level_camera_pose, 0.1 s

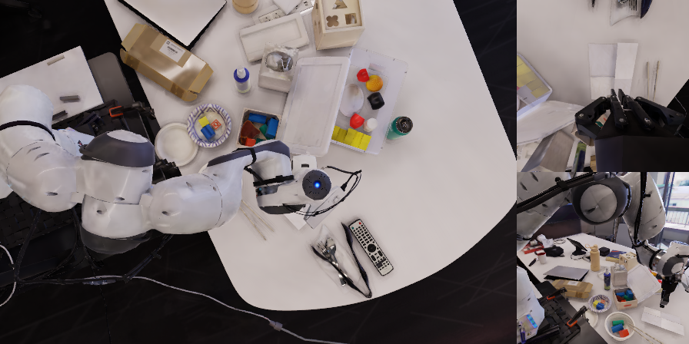R 113 1219 22, -6 100 -2, -72 -5 -69, 13. Camera 1342, 0 100 6, 100 0 0
R528805255494600498428495431013

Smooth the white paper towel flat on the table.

R533814255489599490428485432000
